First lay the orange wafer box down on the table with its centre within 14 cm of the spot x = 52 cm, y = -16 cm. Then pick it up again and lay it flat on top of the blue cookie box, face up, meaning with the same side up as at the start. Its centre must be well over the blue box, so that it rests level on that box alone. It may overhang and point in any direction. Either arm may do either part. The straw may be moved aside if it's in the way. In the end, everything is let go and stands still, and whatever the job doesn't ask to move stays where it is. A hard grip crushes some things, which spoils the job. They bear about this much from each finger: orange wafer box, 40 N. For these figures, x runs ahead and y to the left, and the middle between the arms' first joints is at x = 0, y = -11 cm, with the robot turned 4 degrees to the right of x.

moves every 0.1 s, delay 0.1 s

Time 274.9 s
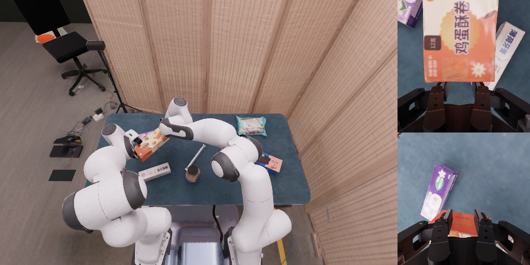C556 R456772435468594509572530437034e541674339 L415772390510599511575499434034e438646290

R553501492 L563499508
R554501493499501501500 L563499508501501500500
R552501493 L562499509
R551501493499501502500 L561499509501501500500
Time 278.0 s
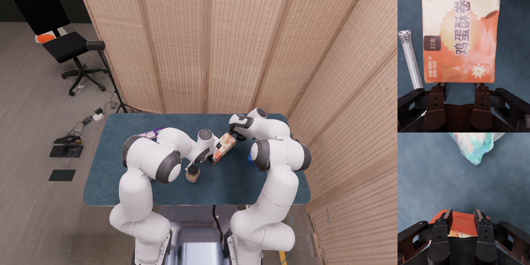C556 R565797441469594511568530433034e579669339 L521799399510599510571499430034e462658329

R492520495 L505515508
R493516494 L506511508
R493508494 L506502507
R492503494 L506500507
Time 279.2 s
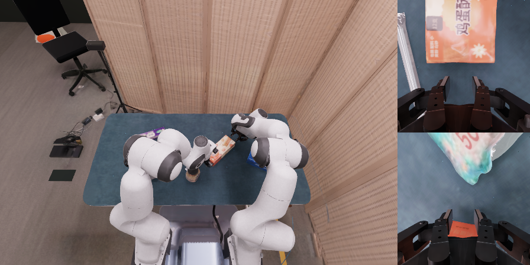C556 R569804446468594510568531433034e582676345 L517804395511599512572500430034e462659330

hold
hold
R496500496 L504501504
R491501492 L508502508
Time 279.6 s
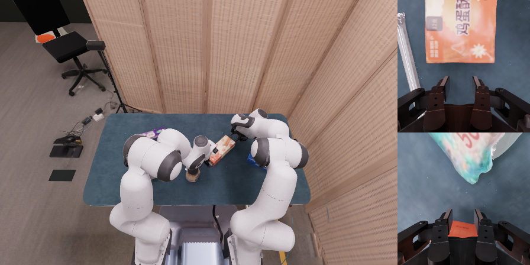C556 R569804445468594510568531433034e582676345 L517804395511599512572500430034e463659330

R488502489 L511502510
R488501489 L510502510
R490501491 L508501509
R491501491 L508501509
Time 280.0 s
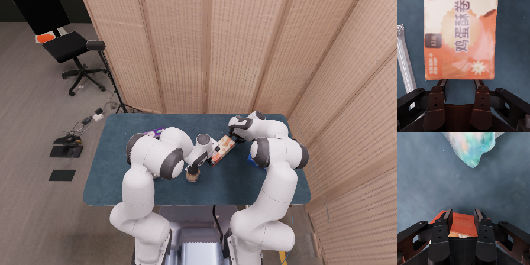C556 R565805442468594511568531433034e581674343 L521804399512599511571500430034e464661333

R492501493 L507501507
R492501493 L506501507
R492501494 L506501507
R492501493 L506501507
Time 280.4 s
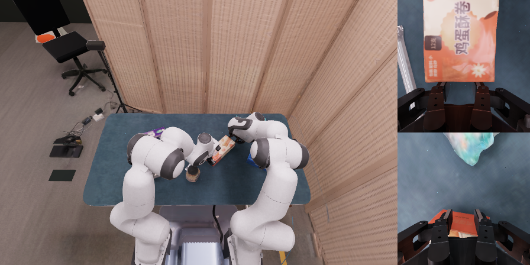C556 R565805441469594512568531433034e580673342 L521805399510599510571500430034e464661333

R492501493 L506500507
R492501493 L506500507
R492502493 L506500507
R492502493 L506500507
R492491493 L506490507
R492480493 L506479507
R494461492498500502500 L506458506501501499500
R495452490497501502500 L506444506501502499500
R511455480497509502500 L513446507501509499500
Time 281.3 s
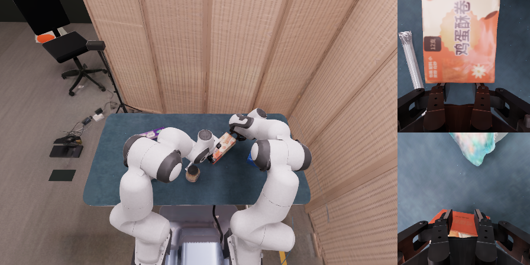C556 R565793442469594513567532433034e579668337 L521795400510599510571500429034e462658328

R525463471497515501500 L520456508501516499500
R537480463498519501500 L529475509500519498500
R536488464499519502500 L532484509500519498500
R533497465499519502500 L532492511501520498500
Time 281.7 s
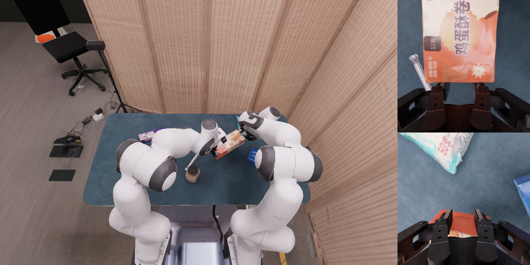C556 R580779432472594519549531419034e578657323 L528780402512599507552500415034e459654321

R531500465499520501500 L533495511501520498500
R528501466499520501500 L535497512500520499500
R526502466500519501500 L535499512500520499500
R526502467500519502500 L539500512500520499500
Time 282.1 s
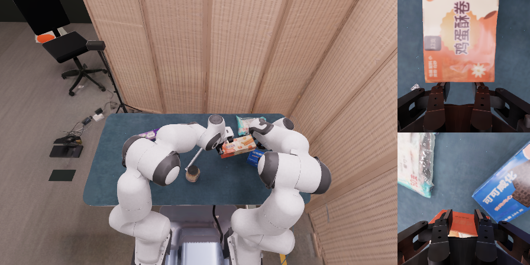C556 R598779418479594526522531408034e578653313 L538779405514599503524500403034e462658328

R526502467500520502500 L541500511501520498500
R526502467499519502500 L546499508500520499500
R528503467500519501500 L550499507500519499500
R526502473500515501500 L549500503500515500500
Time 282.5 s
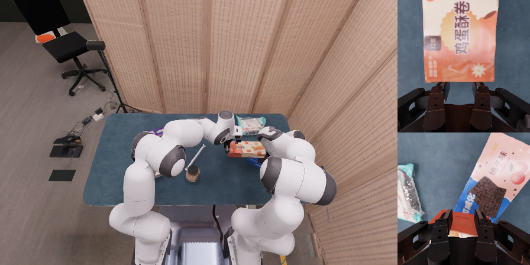C556 R614780404487594532494531405034e578650306 L553780410515599499494500400034e467665337

R522502479500511501500 L545500501500512499500
R506501492499505502500 L526499499500506499500
R494500500 L512497500
R487500505 L504497498
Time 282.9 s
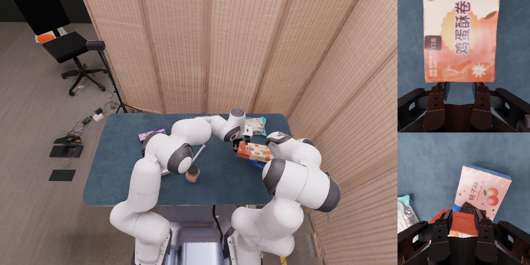C556 R624780397493594533480531407034e578649303 L565781411515599496479499402034e473672343

R490500503 L507497498
R492500502 L509497496
R491500502 L508497497
R491500502 L508497497
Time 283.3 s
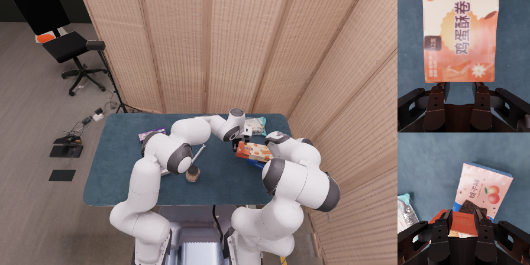C556 R624780397492594533480531407034e579649304 L565781411515599496479499402034e473672343

R491500502 L508497497
R503501499 L520499494
R515502495 L532500490
R526505492 L543502487
R526508493 L543504488
R520511497 L537507492
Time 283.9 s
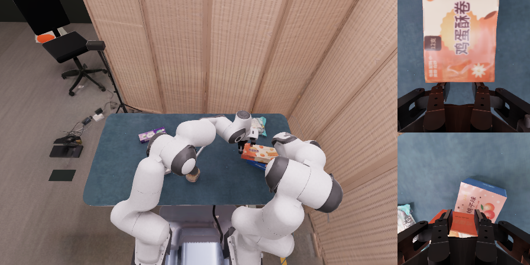C556 R634781394493594533480531407034e581650305 L575782408515599496479499402034e477676344

R515513498 L532510493
R505517500 L522514495
R498519502 L515515497
R493517504 L510513499
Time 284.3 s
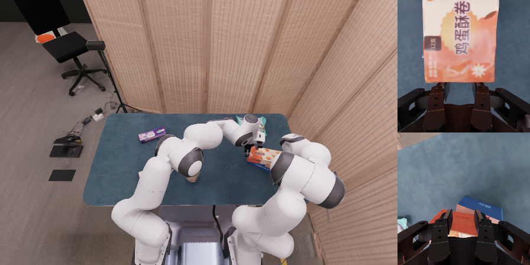C556 R643787391493594532480531407034e587653309 L584788405514599495479499402034e483682345

R492514504 L509510499
R492507504 L509503498
R491503504 L509501499
R491502504 L508500499
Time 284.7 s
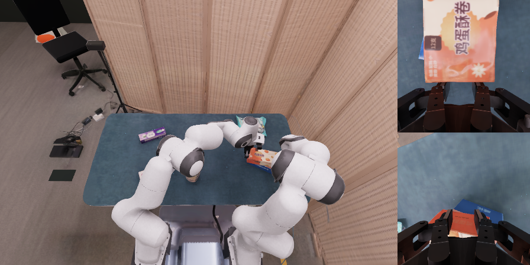C556 R643791391493594533480531407034e589654312 L584791406514599496479499402034e484684346

R491502503 L508500499
R491502503 L508500498
R491502503 L508500499
R491502503 L508500499
R491502503 L508500498
R503501501500499502540 L497500501501499499540
R514500498500499502540 L485499504501499499540
R520485497500499502540 L479483505501500499540
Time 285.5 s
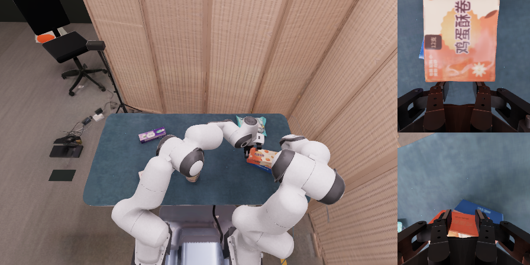C556 R644791391492594533481531407041e589654312 L583791406515599496480499402042e483682346

R522470496500500501539 L477467504500500500539
R511456498500500501530 L488454501500500500530
R503454499500500500521 L494455497500500501521
R500461499500500500512 L498463498500500500512
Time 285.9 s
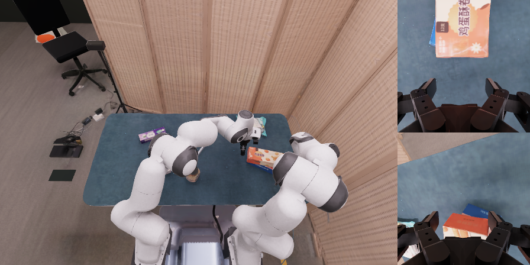C556 R651778390491594533481531407078e587652306 L576778408516599497480500402078e477674342

R500467499 L496467500
R501483499 L497482501
R501495500 L498495500
R500503500 L500503498
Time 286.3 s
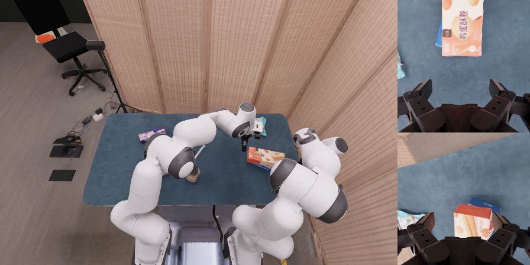C556 R651766390491594534481531407085e582649299 L575767408516599497480500402085e475670339

R501502501
hold
hold
hold
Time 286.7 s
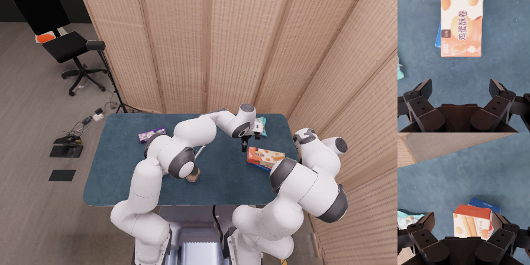C556 R651767390491594533481531407085e583649300 L576767407516599496480500402085e475670339

hold
hold
hold
hold
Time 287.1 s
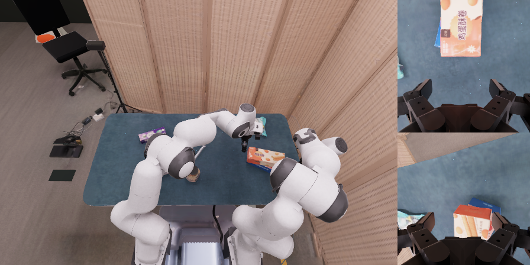C556 R651767390491594533481531407085e583649300 L575767407516599496480500402085e475670339

hold
hold
hold
hold
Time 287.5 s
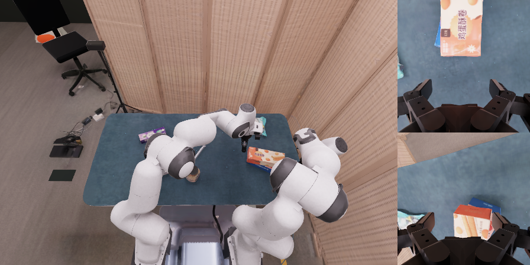C556 R651767390491594533481531407085e583649300 L575767407516599497480500402085e475670339

hold
hold
hold
hold
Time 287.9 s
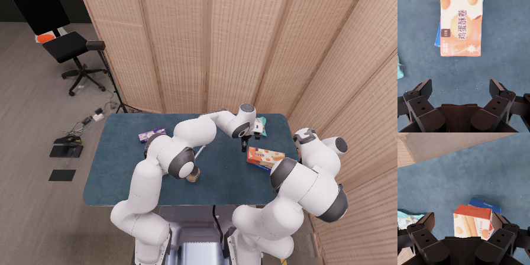C556 R651767390491594533481531407085e583649300 L575767407516599497480500402085e475670339

done
